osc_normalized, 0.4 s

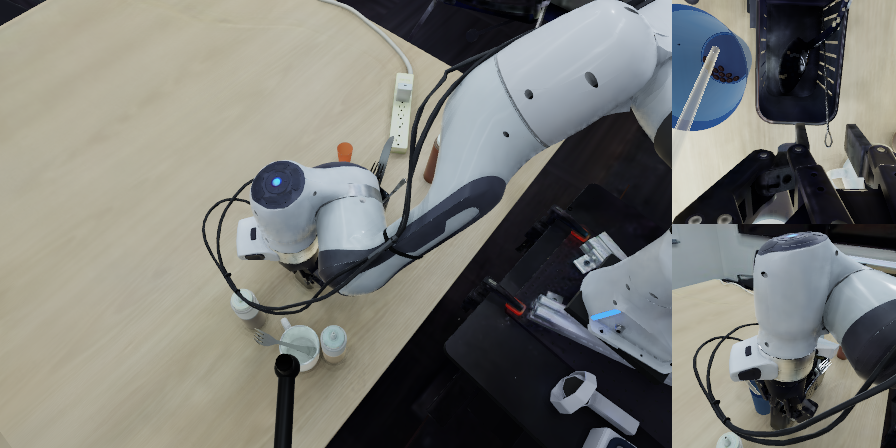R 466 434 127, 0 -4 -100, -100 -8 0, 32. Camera 211 593 921, 32 -32 -89, -69 -72 0

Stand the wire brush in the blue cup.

[-0.003, 0.001, -0.002, 0.000, 0.000, 0.000, 0.26]
